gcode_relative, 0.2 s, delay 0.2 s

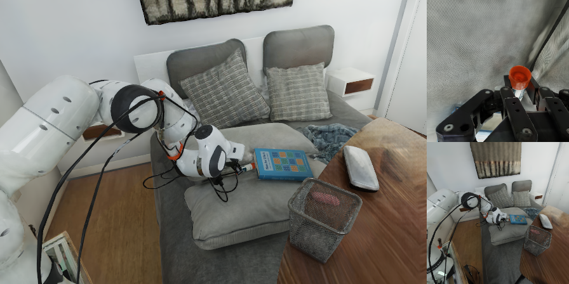R 774 108 -296, 56 5 -83, 25 94 23, 27. Camera 128 -518 404, 54 66 -52, 75 -66 -7

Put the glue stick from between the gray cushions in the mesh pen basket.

G91 G1 X-22.8 Y-11.0 Z33.8 A-0.6 B1.5 C1.3 S0.0
